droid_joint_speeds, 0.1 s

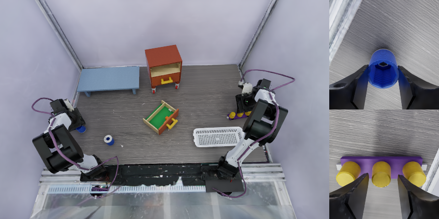R joints -30 104 71 -38 -14 -37, 337 -470 54, 39 6 -92, 18 -98 2, 41. L joints 32 82 43 -21 0 0, 256 467 51, 42 27 -87, 54 -84 0, 43. Camera -164 -24 929, 51 0 -86, -1 -100 -1

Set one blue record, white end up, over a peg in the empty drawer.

[-0.01, 0.01, 0.02, -0.03, 0.00, -0.01, 0.56, 0.00, 0.00, 0.00, 0.00, 0.00, 0.00, 1.00]
